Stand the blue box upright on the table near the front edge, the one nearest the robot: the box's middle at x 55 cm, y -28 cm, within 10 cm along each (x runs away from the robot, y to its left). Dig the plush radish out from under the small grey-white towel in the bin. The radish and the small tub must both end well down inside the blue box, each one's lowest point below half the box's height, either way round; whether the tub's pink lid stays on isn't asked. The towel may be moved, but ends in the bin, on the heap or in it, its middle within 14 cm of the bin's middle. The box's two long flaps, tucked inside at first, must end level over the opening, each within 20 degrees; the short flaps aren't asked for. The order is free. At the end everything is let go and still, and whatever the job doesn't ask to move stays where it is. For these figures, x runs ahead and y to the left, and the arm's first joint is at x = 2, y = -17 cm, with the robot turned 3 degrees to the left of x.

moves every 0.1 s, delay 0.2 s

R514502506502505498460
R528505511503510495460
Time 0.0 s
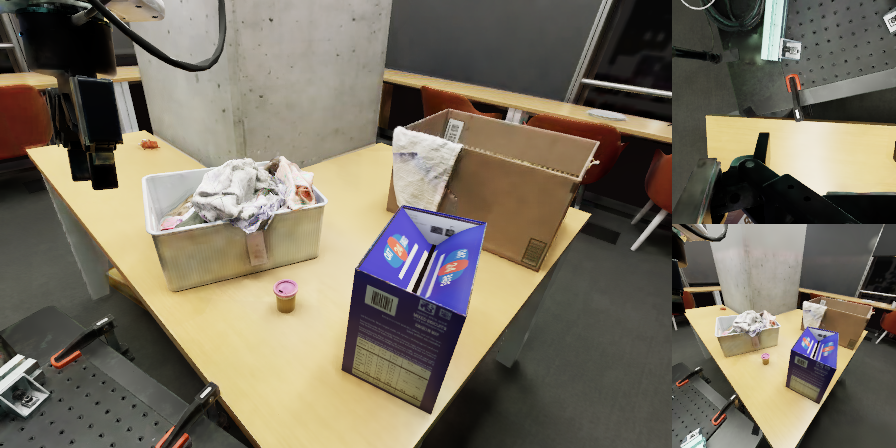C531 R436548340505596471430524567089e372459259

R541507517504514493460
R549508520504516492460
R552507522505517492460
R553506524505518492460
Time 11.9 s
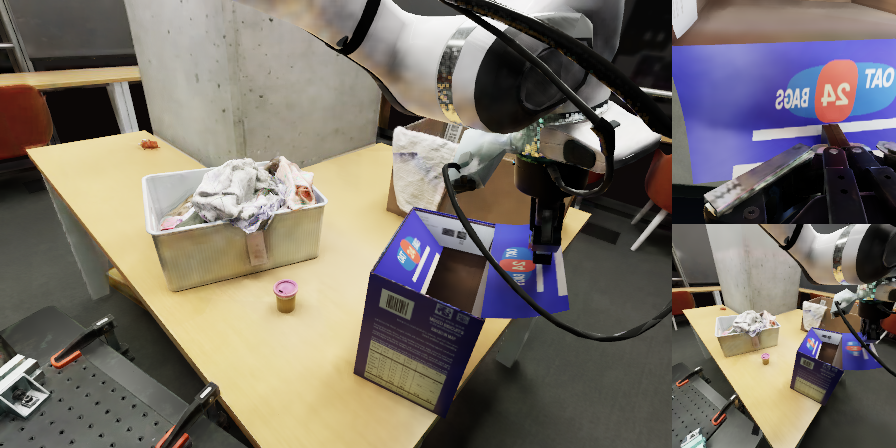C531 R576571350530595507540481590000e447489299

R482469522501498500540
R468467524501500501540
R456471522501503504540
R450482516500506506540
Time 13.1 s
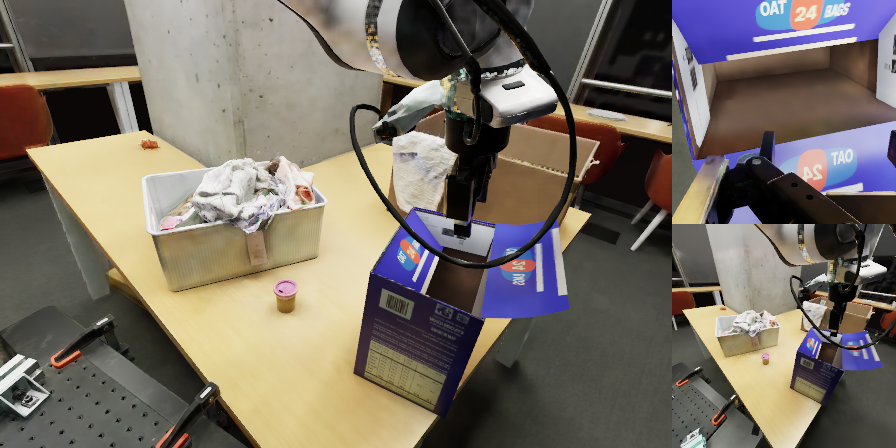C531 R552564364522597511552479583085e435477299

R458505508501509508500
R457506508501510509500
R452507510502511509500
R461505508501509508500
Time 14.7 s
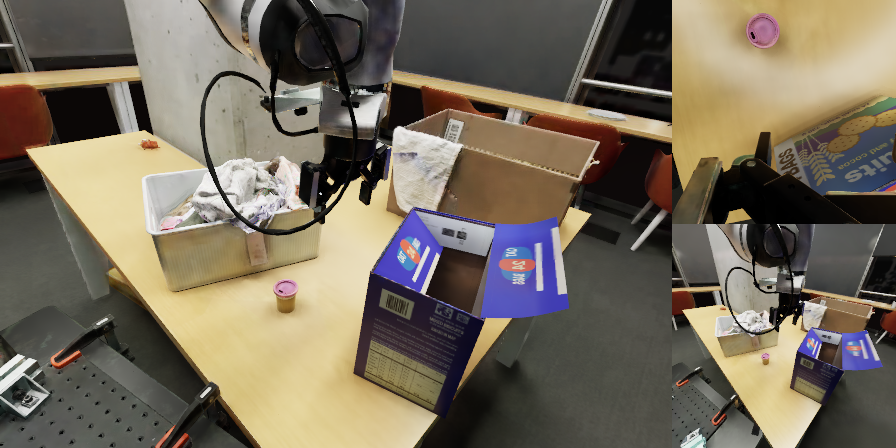C531 R506572378498598518581491558087e418466297

R467509512502510506500
R467515513503511507500
R468517514503511507500
R474527513502508505500
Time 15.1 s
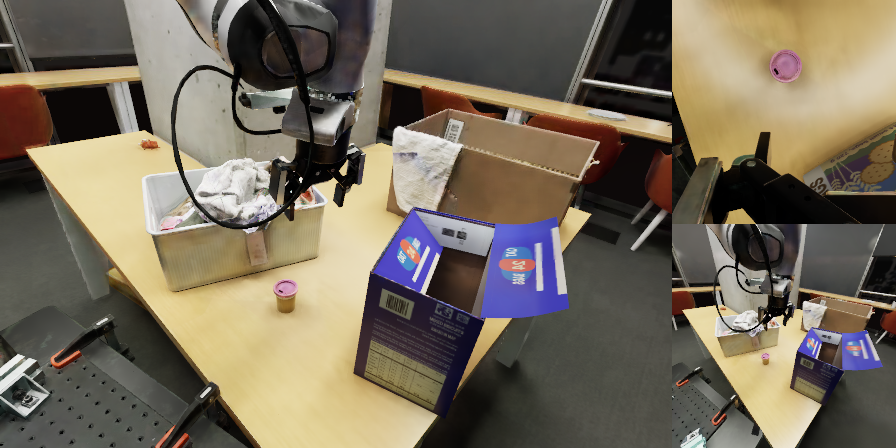C531 R494575381492598520586496551087e415464296

R481533513501506502500
R486535512500504501500
R492536512
R498533512
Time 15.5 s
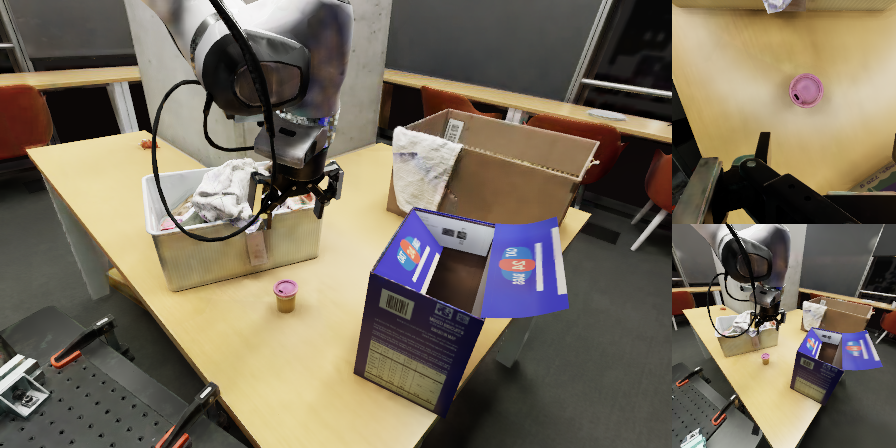C531 R485582383489597523589500545087e414464297

R502529512
R503525511
R503521511
R503517511
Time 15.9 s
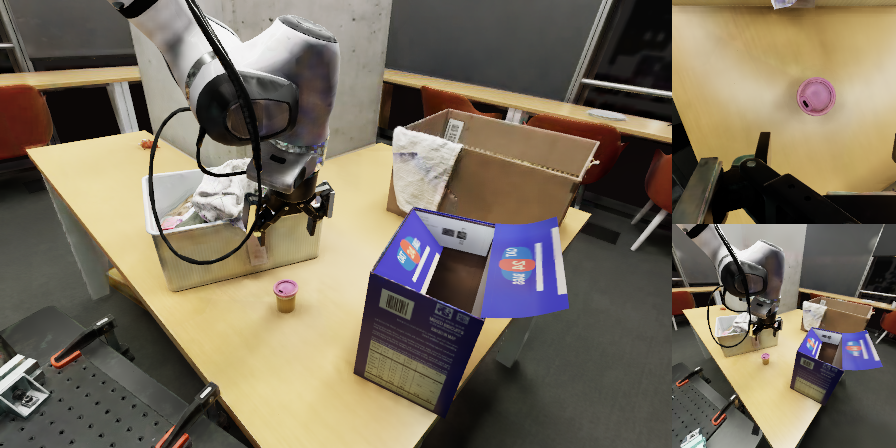C531 R483591384489597522590500544087e416466300

R503514511
R503513511
R503513511
R502514511
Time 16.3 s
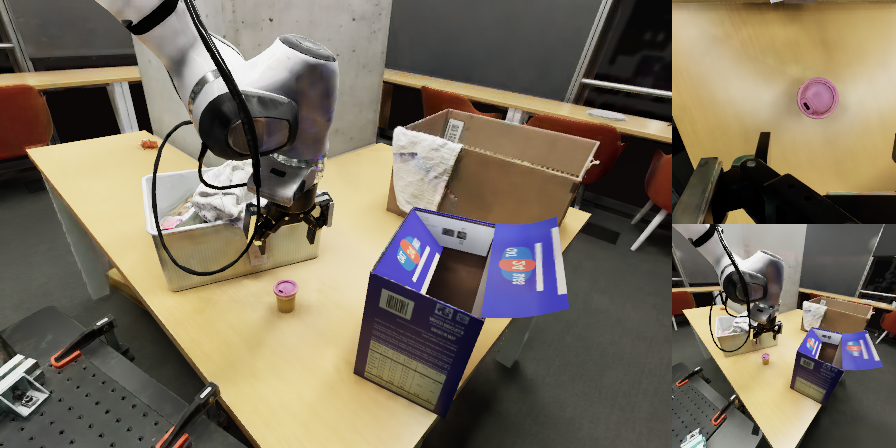C531 R483595385489597522590500544087e418468302

R502512510
R503509510
R503506509
R503504509
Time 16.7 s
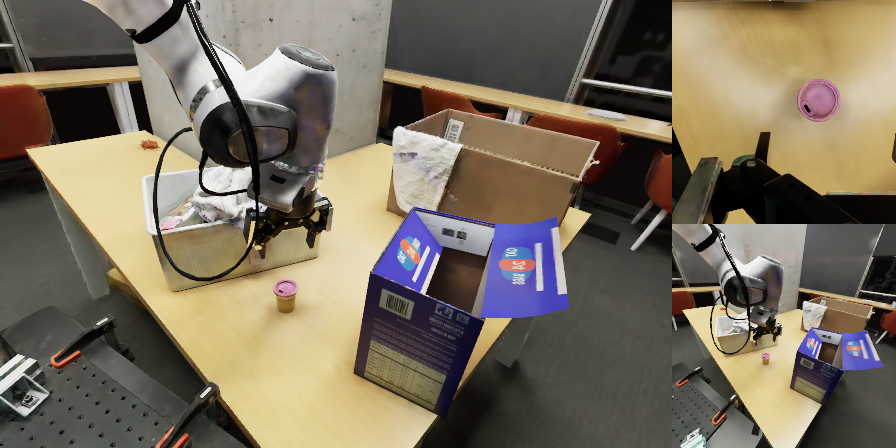C531 R483598385489597522590500543087e419469303

R503504509
R503504509
R503504509
R504503507
R505502505
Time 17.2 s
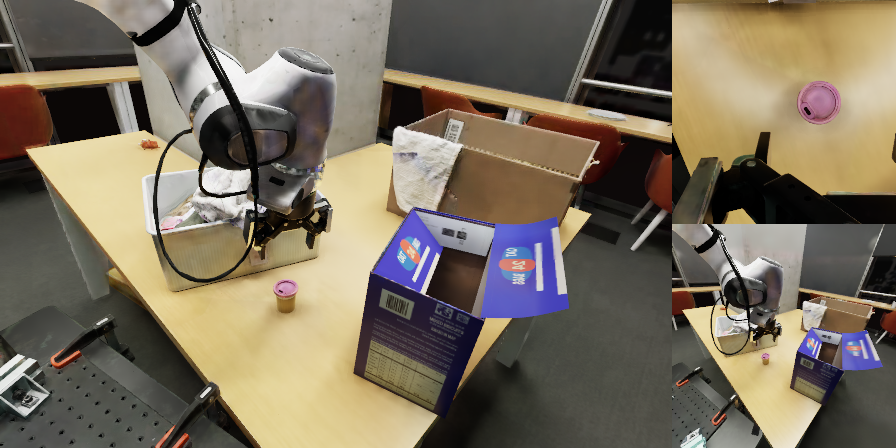C531 R483599386489597523590500543087e420469303

R505500503
R503500501
hold
hold
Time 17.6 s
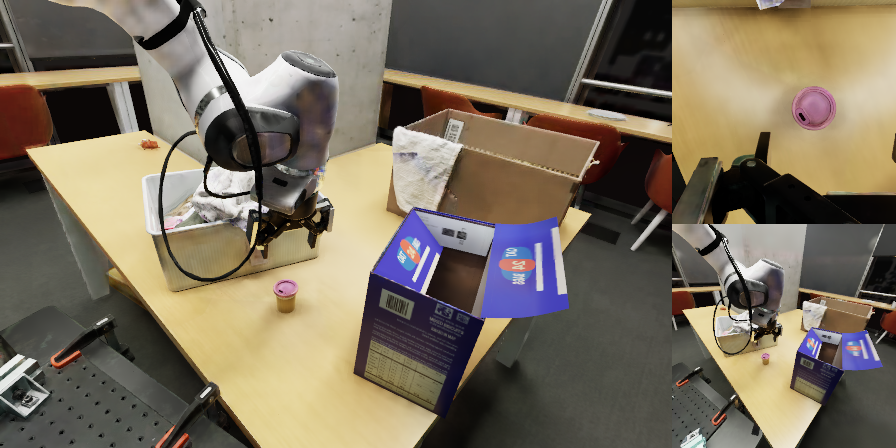C531 R484600388489597523590500543087e421470304

R499499498
R499499498
R499499498
R498499499
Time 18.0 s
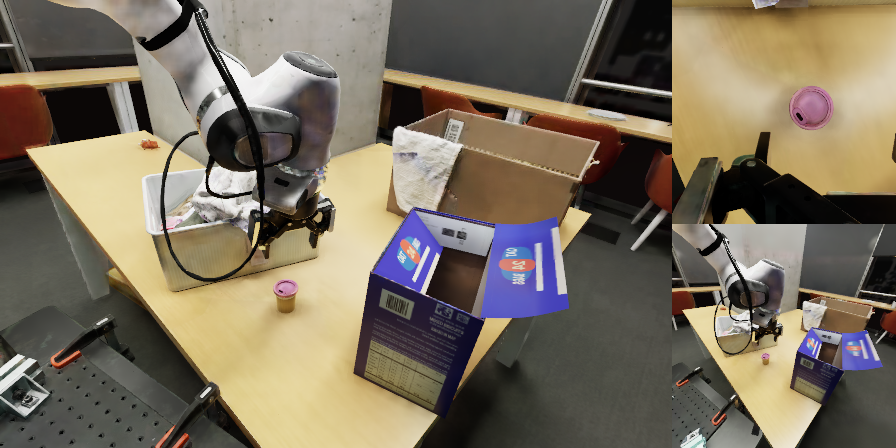C531 R484600388489597523590500543087e421470305

R498499499
R498499499
R498499498
R499499498
R499499498
R499499499
R499498499
R499498499
hold
R499513502
R498528505
R497535506
R499546509
R500551512
R502547512
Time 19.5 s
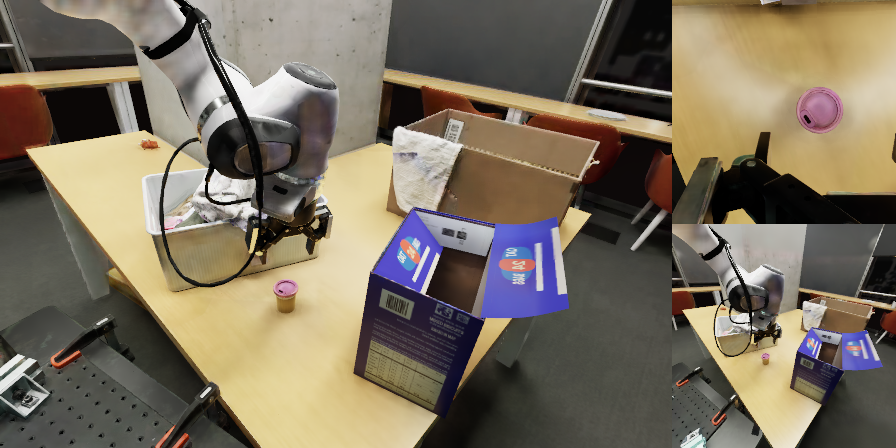C531 R482604388487597522590502543087e423472306

R503544513
R504538513502500498500
R504533513502500498500
R504527512503500498500
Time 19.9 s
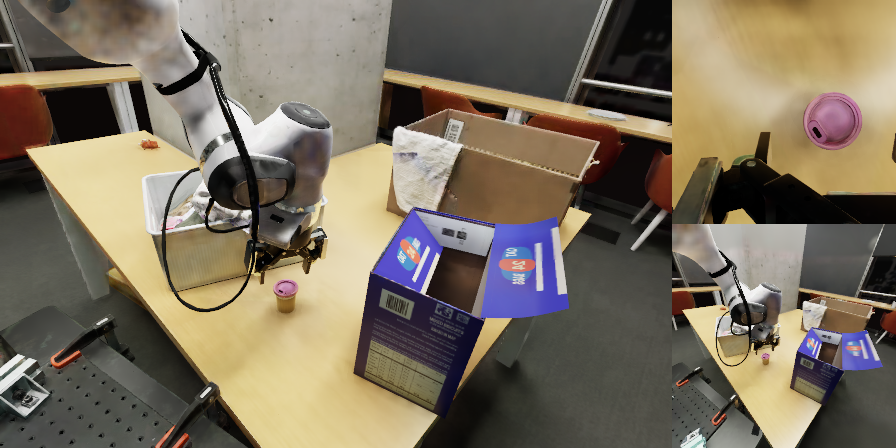C531 R481617388487597521590503543087e427477311

R504523511503500498500
R504520511502500498500
R503517510
R503516510
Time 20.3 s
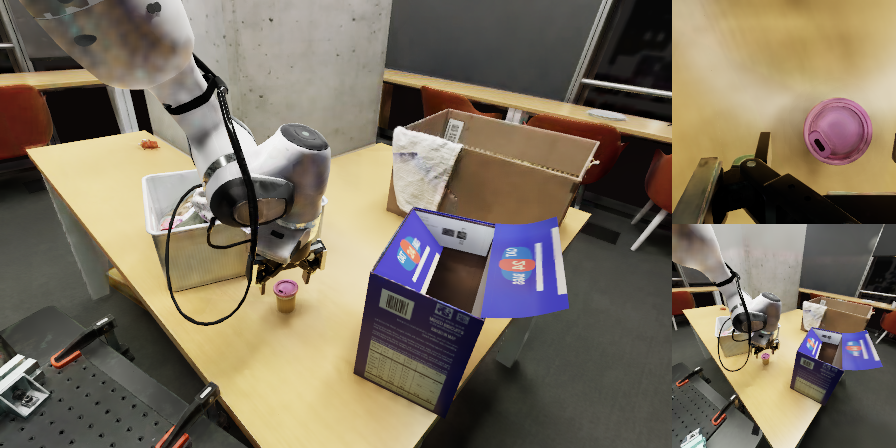C531 R481623389487597521590502543087e430481314

R503516509502500498500
R503517509502500498500
R503516508502500498500
R503513509502500498500
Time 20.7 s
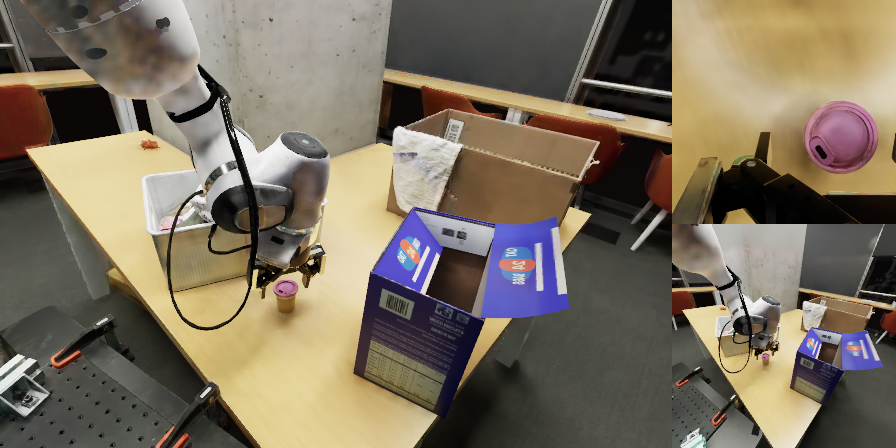C531 R481626390487597521590502543087e431483315

R503510509503500498500
R503508509503500498500
R503507508502499498500
R503507507
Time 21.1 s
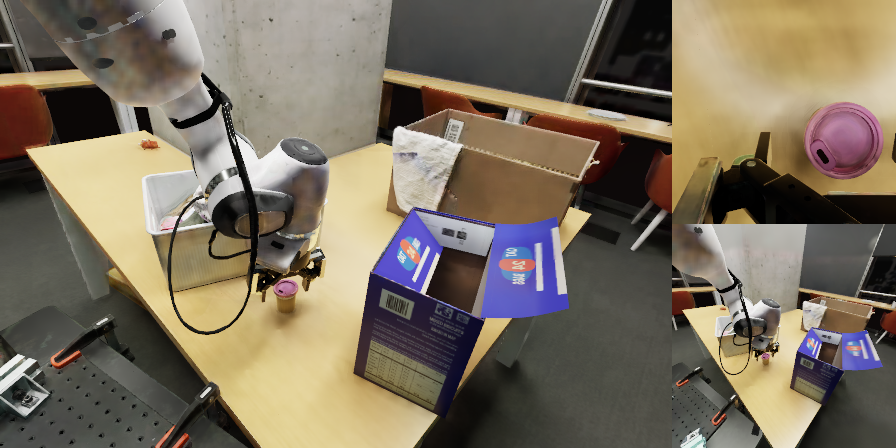C531 R481628390488597521590502543087e432484316

R502506506
R502505504
R501503502
hold
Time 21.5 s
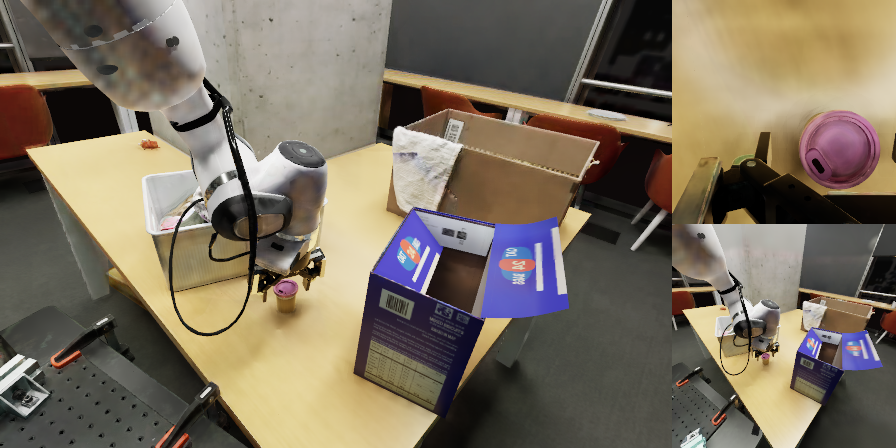C531 R481630392489597522590500543087e432485317

hold
R501498499
R500498499
R500498499
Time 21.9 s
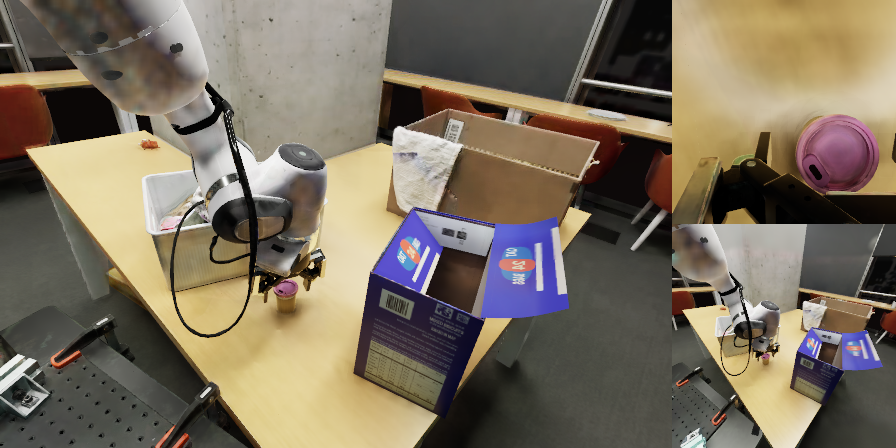C531 R481630392489597523590500543087e433486317

R499499499
R499499499
R499499499
R499499498
R499499498
R499499498
R499499498
R499499498
R499499498
R499499498
R499499498
R499499499
R499499499500500501460
R498499499500501501460
R498499499500501501460
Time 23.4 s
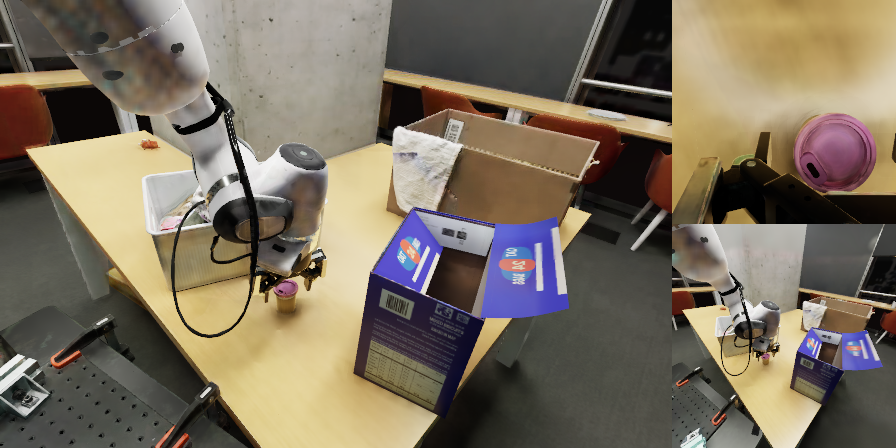C531 R482630392489597523590500544086e433486317

R498499499500500500460
R498499500500500500460
R498499500500500500460
R499500499500500500460
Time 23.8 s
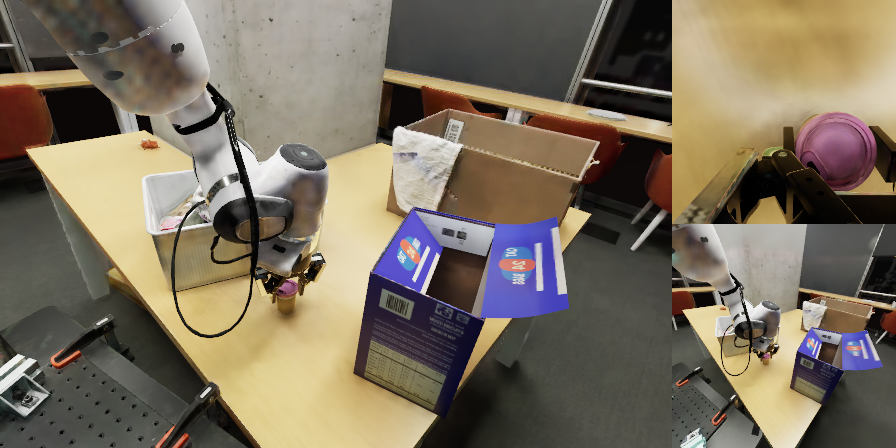C531 R482630392489597523590500543054e433486317

R499499499500501500460
R500499500500501500460
hold
hold
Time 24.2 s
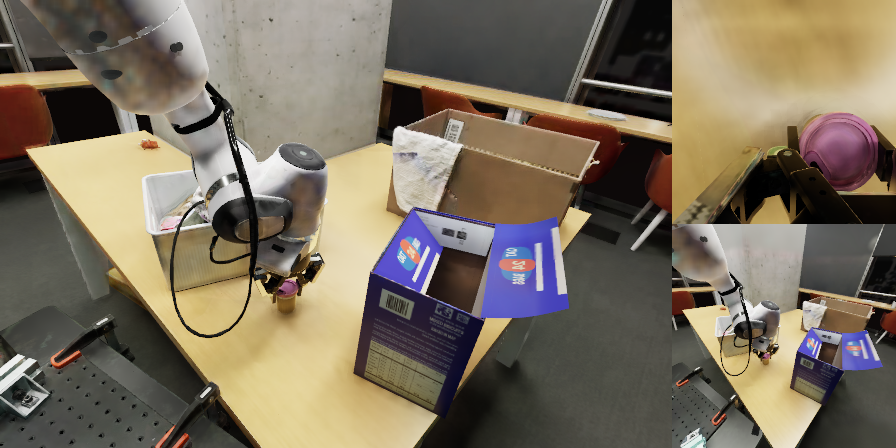C531 R481630392489597523590500544051e433485316

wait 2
R501476497
R502453493
R502432489
R502420485
R501416484
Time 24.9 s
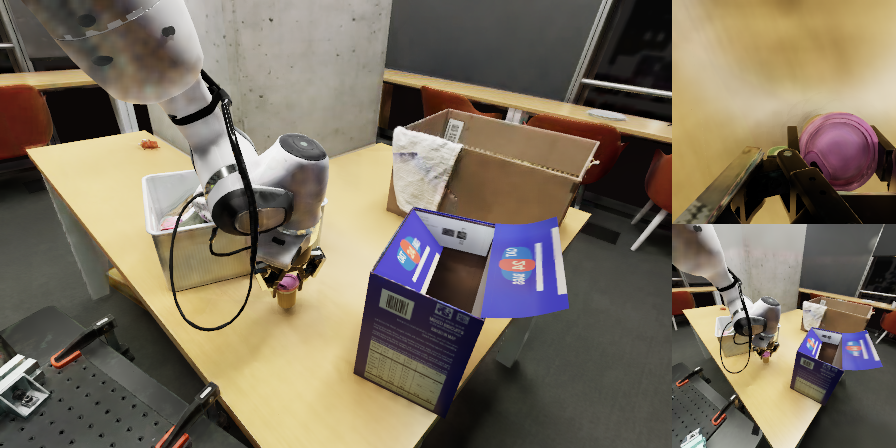C531 R482624392489597523590500543051e430482314

R499418483
R499421486
R499424488
R500426491
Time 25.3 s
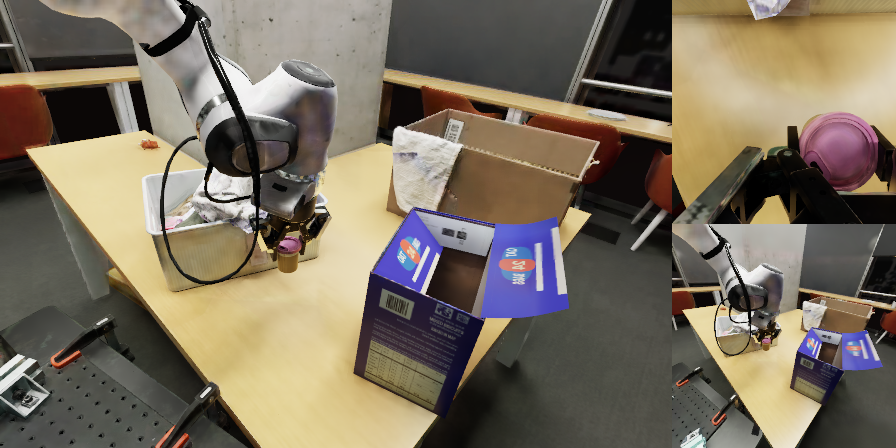C531 R483599390488596525590500543051e420470305

R502427493
R513435495
R524443496
R539463496500501501490
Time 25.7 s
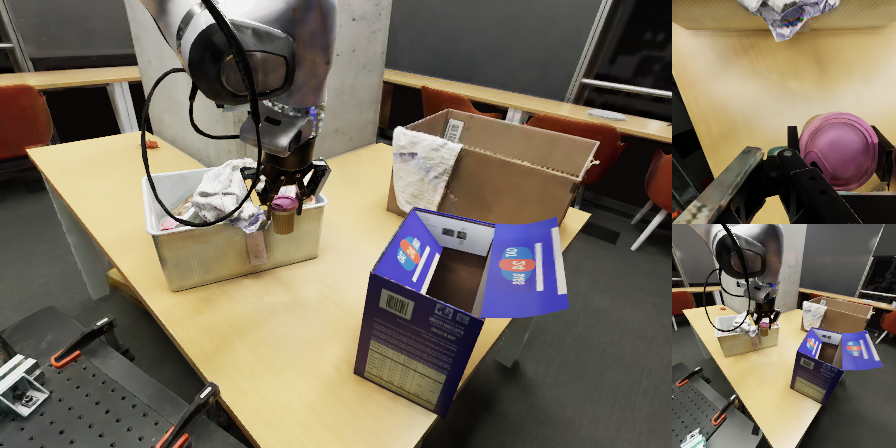C531 R481576387488596524590500543051e411463297

R549480496
R552493498
R556502500500499502490
R558506503
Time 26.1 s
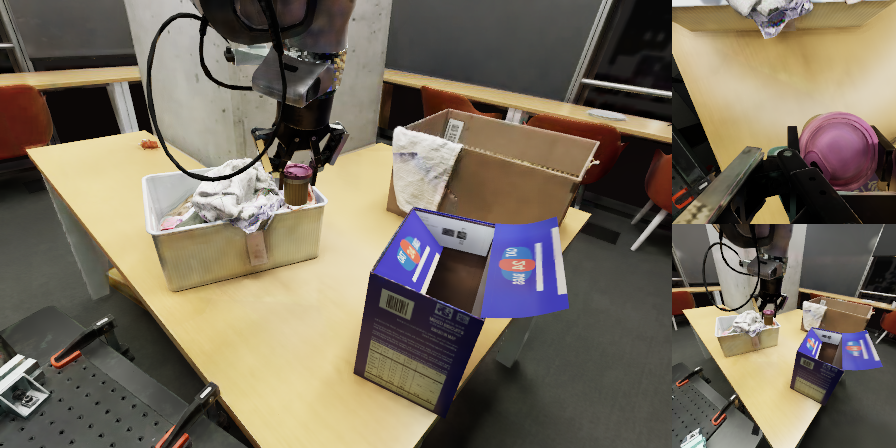C531 R489562384489596525591500541051e410462294

R561507504501498502490
R549507506
R550507506501498502490
R551506506502498502490
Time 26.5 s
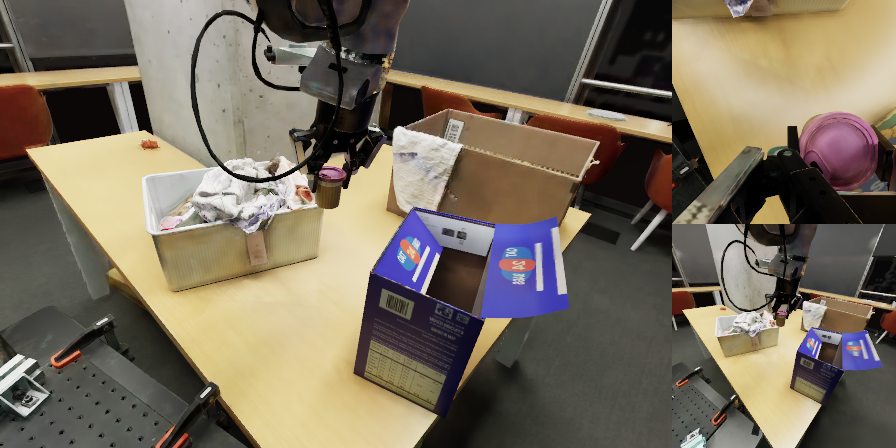C531 R502562381488596525592501540051e417465296

R556505505502499502490
R547505506502499502490
R549506506502498502490
R551506507503498502490
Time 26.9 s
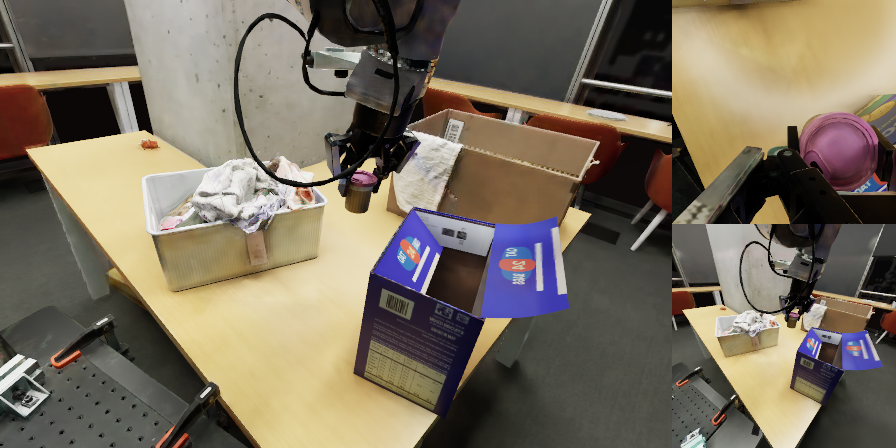C531 R514562380486596526592503539051e425470299

R554506507503498502490
R547507507503498502490
R544508507502498502490
R539508507502498502490
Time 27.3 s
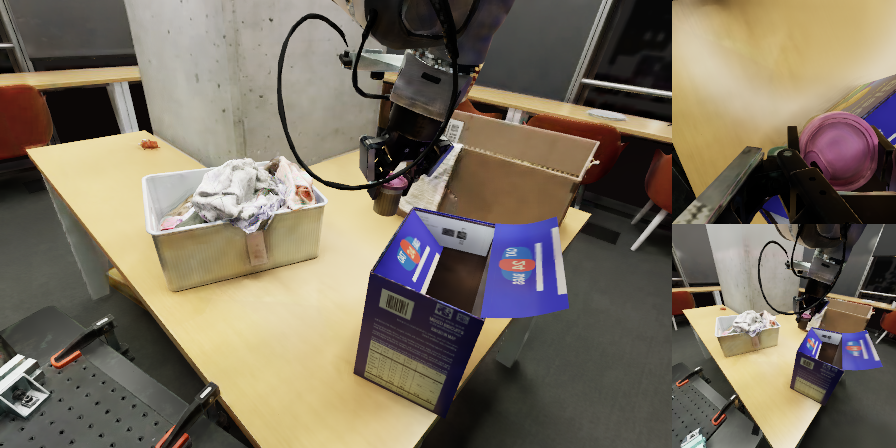C531 R525562378485595527592504539051e433476301

R536507508
R533507508
R529507507
R525507507502499500490
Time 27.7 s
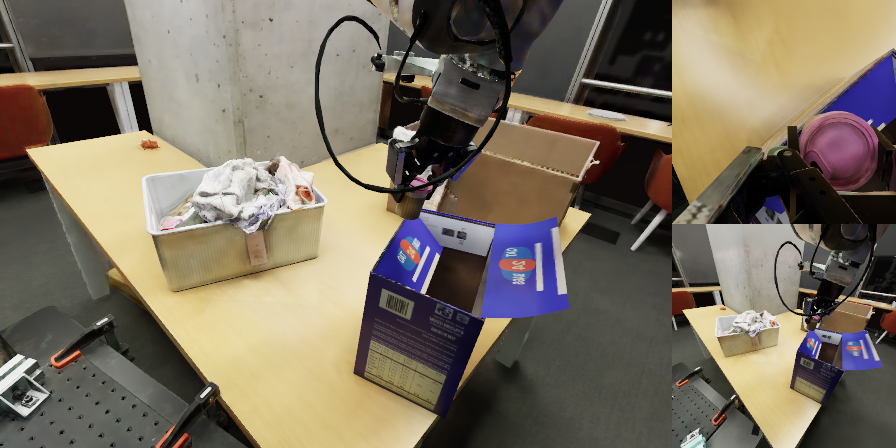C531 R534562377483595527592505539051e440483303

R523507507
R521507506
R520507506
R519507506
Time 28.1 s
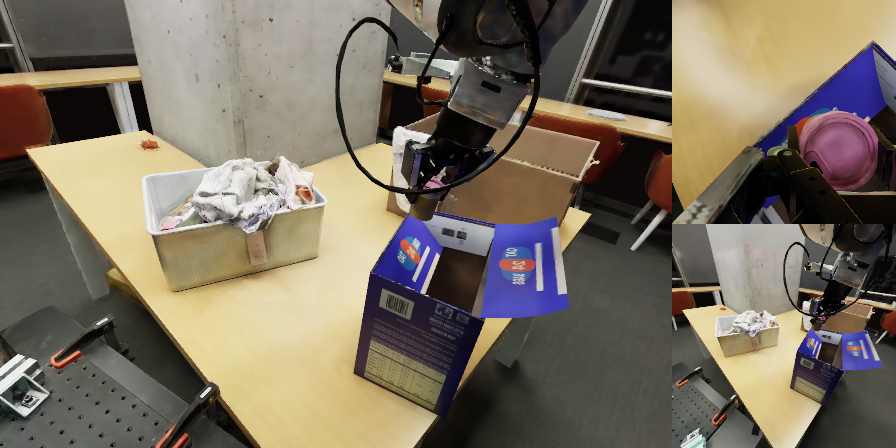C531 R539562377483594528592505538051e444488304

R516507506
R513508506
R510508506
R509508506
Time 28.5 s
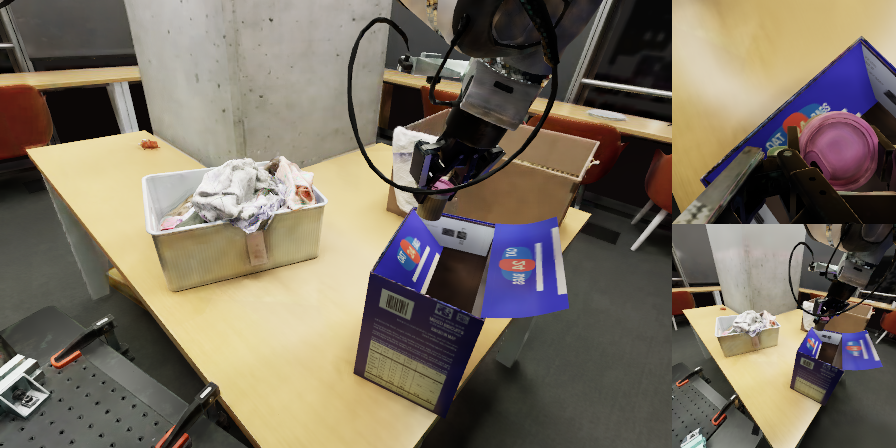C531 R542562377483594528592505538051e446491304

R508507506
R508507505
R507506505
R506503504
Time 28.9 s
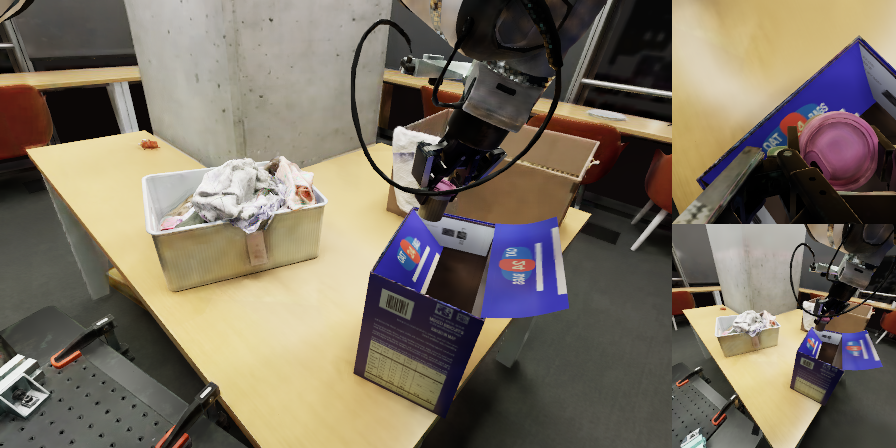C531 R543563377483594528592505538051e447492304

R504499503
R502497502
R500497501
R499498500
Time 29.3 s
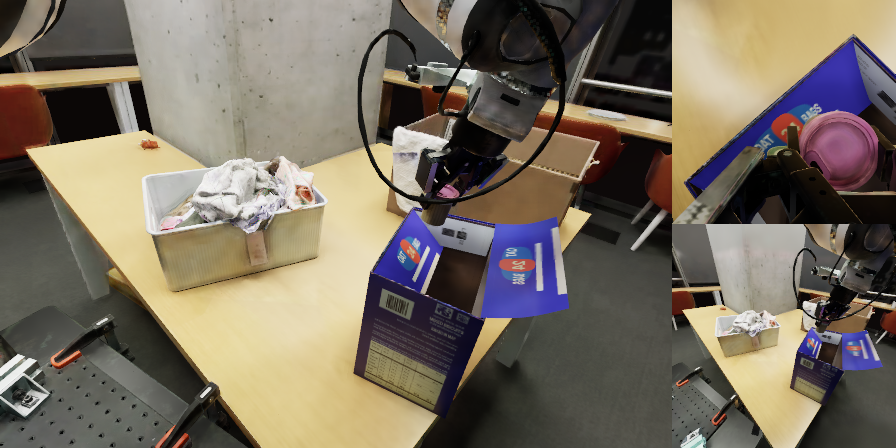C531 R544564378482594529592505539051e449495305

hold
hold
hold
hold
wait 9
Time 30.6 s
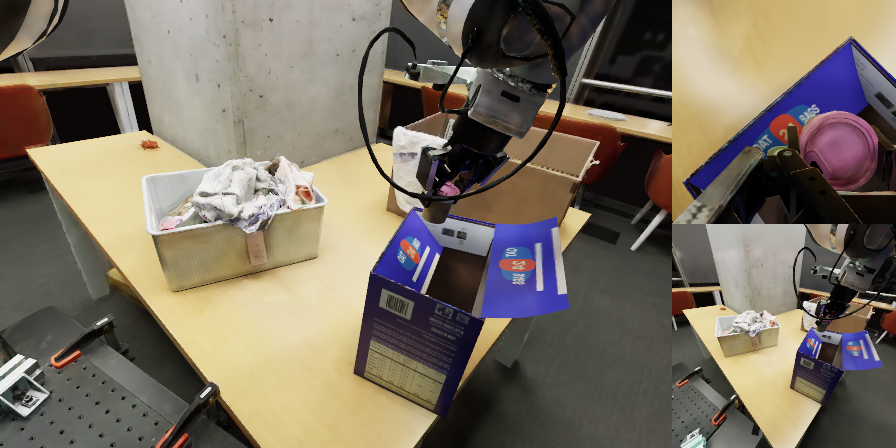C531 R545564379483594529592505540051e449495306

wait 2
R500513500
R501529501501500500490
R503542502
R505536502
R506539503
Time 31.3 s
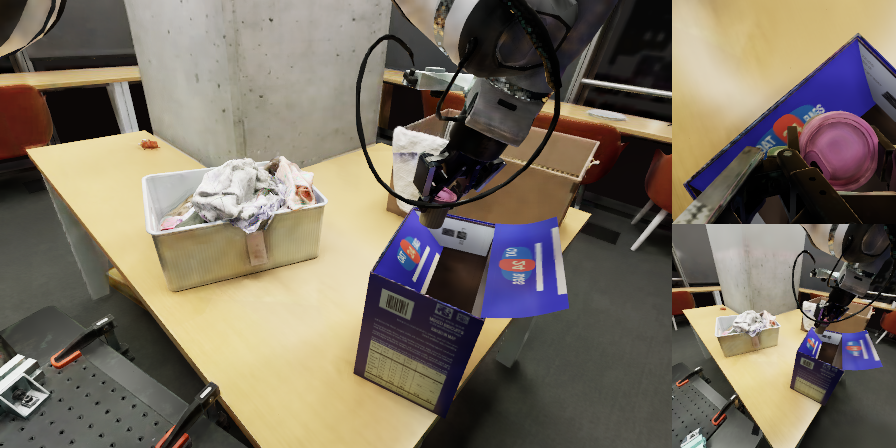C531 R544568378482594529592506540051e449495306

R507542504
R507540505
R506545505
R506548506
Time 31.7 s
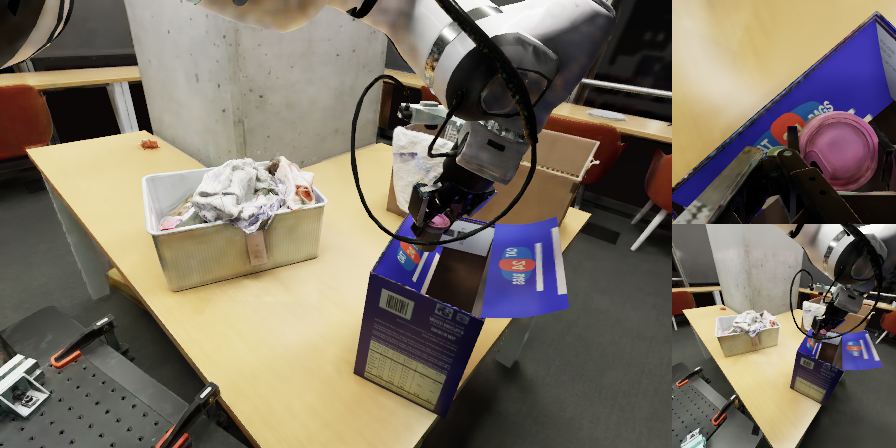C531 R543579378481594529592506540051e449497306

R506544506
R505547507
R505548508
R505544508
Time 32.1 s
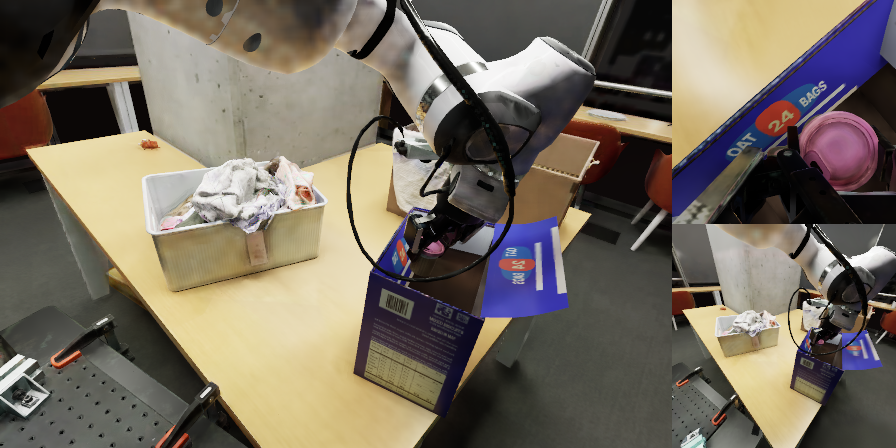C531 R544591377481594529592506539051e451500307

R506546509
R506548509
R506543509
R504542509
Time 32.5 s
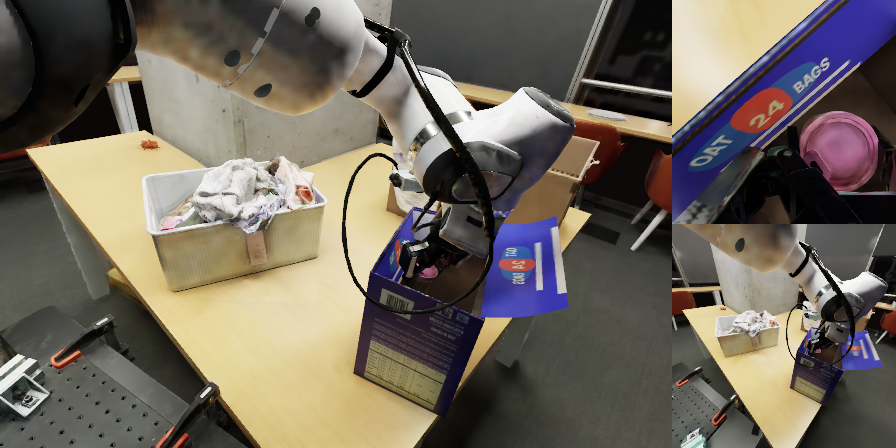C531 R543603377481594528592507539051e453504308

R503540509
R503536509
R504533509
R505523509
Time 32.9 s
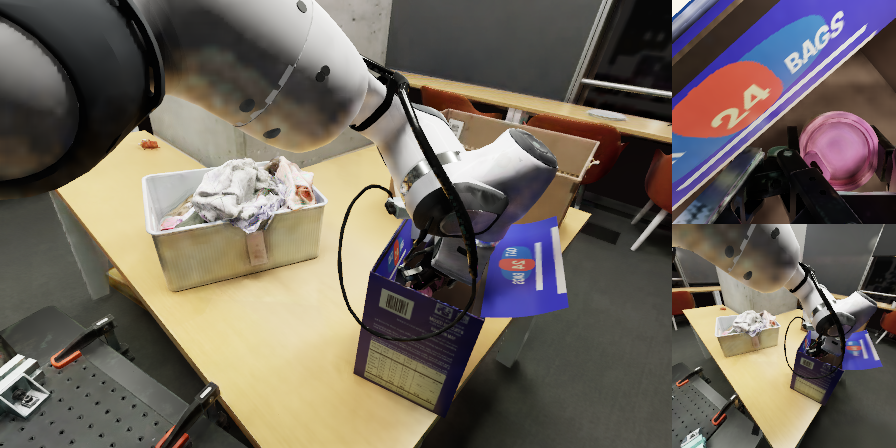C531 R543615376481594528592507539051e454509309

R505514509
R506508510502499498514
R506504510502499498513
R506504510502499498513
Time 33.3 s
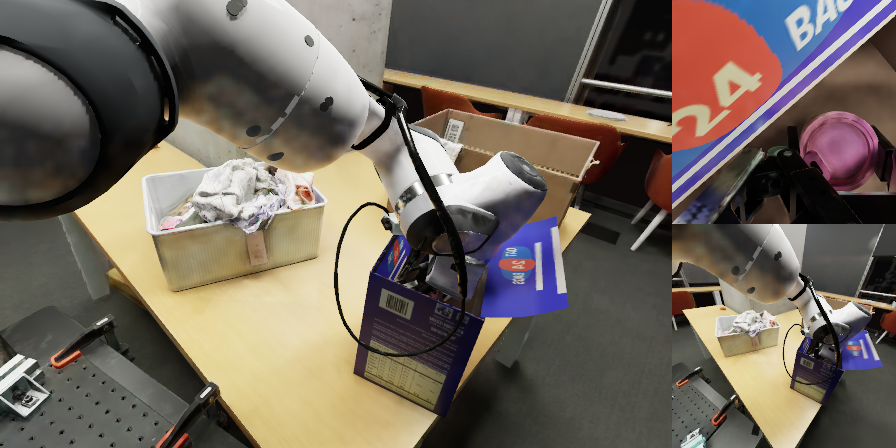C531 R542621376481594528592507539051e455512310

R507504510502500499507
R506504509
R506505506
R504505503
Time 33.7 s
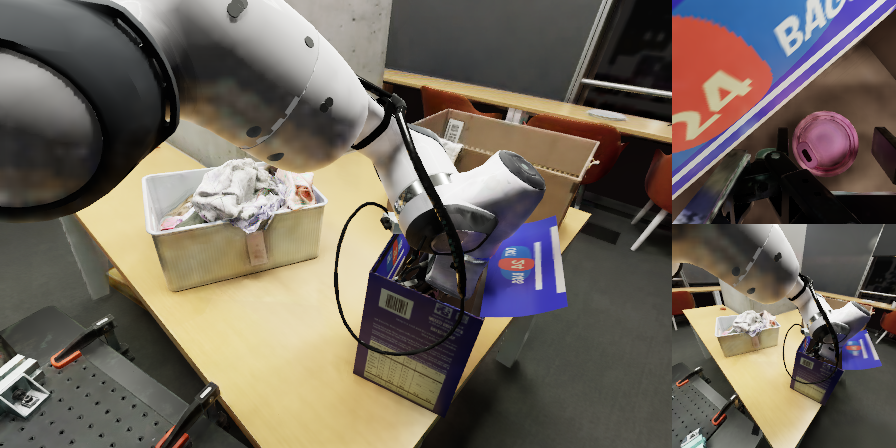C531 R543621378482594529591506540064e455512310

R503503501
R502501500
hold
R500498499
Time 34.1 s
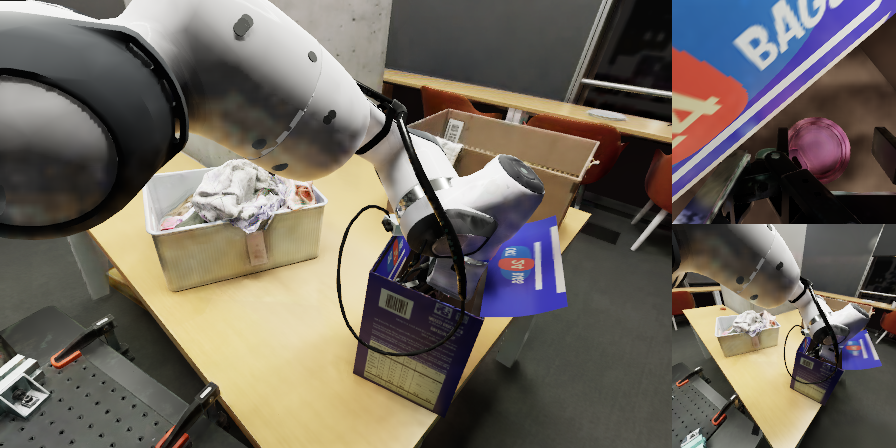C531 R544622379482594529591505540064e456515310

R499475499
R497453499
R495433498
R492419496
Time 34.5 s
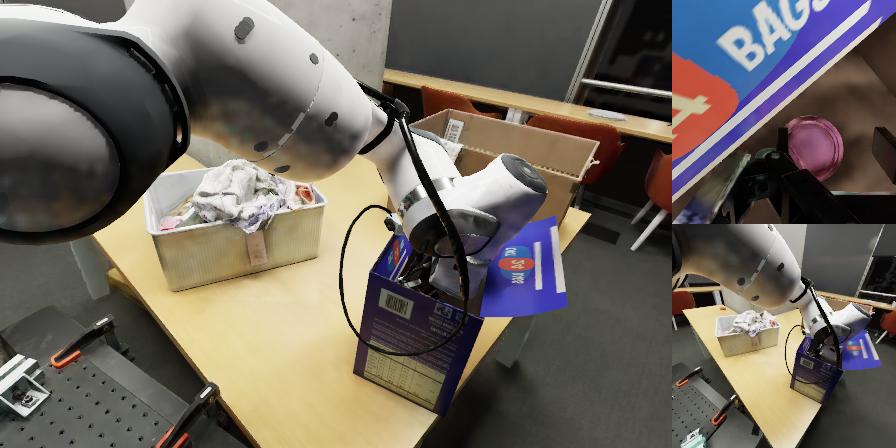C531 R545621379483594530592504540064e456514310

R489415494498500502500
R488417491497500502500
R488421490496500502500
R489425488495500502500
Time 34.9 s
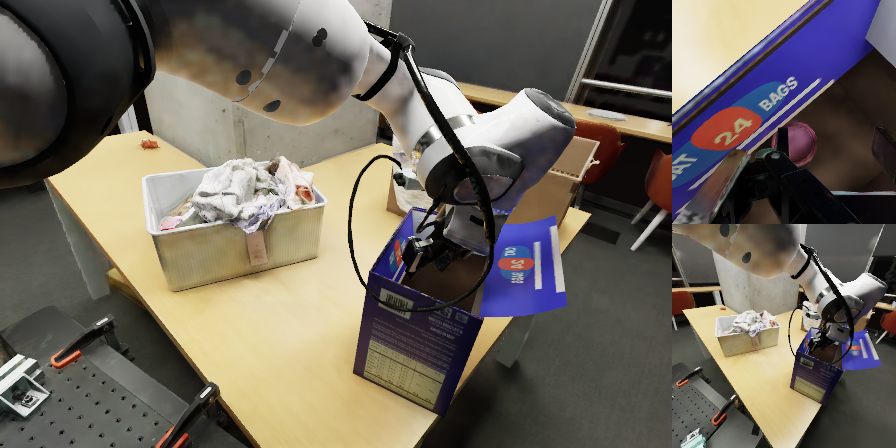C531 R547598381484593533591502540064e453506308

R490433484494500501500
R490441481494499500500
R487460468491492497489
R484475457488486493489
